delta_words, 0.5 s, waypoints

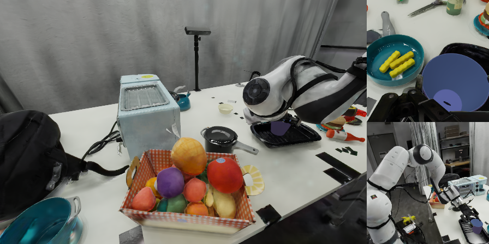R 402 329 534, 66 56 51, 62 -2 -78, 77. Camera 403, -2 53 85, 100 3 0

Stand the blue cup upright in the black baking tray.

R near 2 tipaway 0 close 35
